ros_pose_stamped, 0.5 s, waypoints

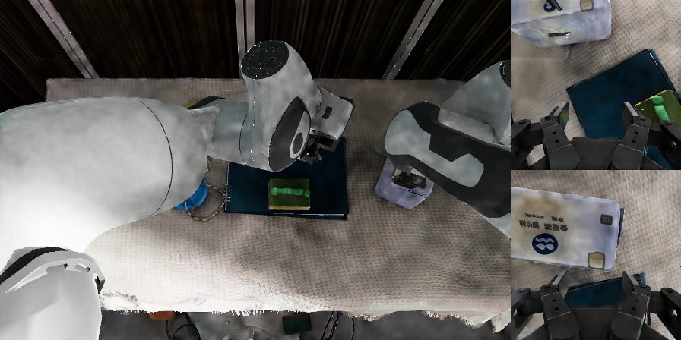R 522 -285 142, 3 10 -99, -98 21 -1, 63. L 556 -115 155, 10 -41 -91, -90 35 -26, 63. Camera 201 4 851, 37 3 -93, 9 -100 1
right_pose: {position: {x: 0.5220, y: -0.2849, z: 0.1415}, orientation: {x: -0.628, y: 0.776, z: 0.029, w: 0.043}}
right_gripper: {position: 0.0629}
left_pose: {position: {x: 0.5563, y: -0.1146, z: 0.1555}, orientation: {x: 0.532, y: -0.818, z: 0.205, w: 0.070}}
left_gripper: {position: 0.0627}

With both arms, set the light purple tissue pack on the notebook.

right_pose: {position: {x: 0.5480, y: -0.3991, z: 0.1387}, orientation: {x: -0.575, y: 0.815, z: 0.045, w: 0.066}}
right_gripper: {position: 0.0633}
left_pose: {position: {x: 0.5960, y: -0.2519, z: 0.1353}, orientation: {x: 0.533, y: -0.819, z: 0.204, w: 0.070}}
left_gripper: {position: 0.0630}
